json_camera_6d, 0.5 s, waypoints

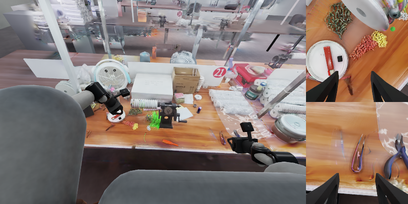R 430 205 659, -5 2 100, 100 -1 5, 50. L -195 49 718, 25 50 83, 58 61 -54, 44. Base. Camera 689, 4 -70 -71
{"right": {"position": [0.430, 0.205, 0.659], "rotation": [-0.011, -1.000, 0.023, 0.999, -0.009, 0.046], "gripper": 0.050}, "left": {"position": [-0.195, 0.049, 0.718], "rotation": [0.777, -0.614, 0.135, 0.578, 0.612, -0.539], "gripper": 0.044}, "base": [0.000, 0.000, 0.000]}

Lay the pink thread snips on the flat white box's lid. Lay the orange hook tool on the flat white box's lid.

{"right": {"position": [0.430, 0.205, 0.659], "rotation": [-0.012, -1.000, 0.022, 0.999, -0.011, 0.046], "gripper": 0.050}, "left": {"position": [-0.086, 0.164, 0.647], "rotation": [0.947, -0.283, -0.152, 0.100, 0.708, -0.699], "gripper": 0.045}, "base": [0.000, 0.000, 0.000]}
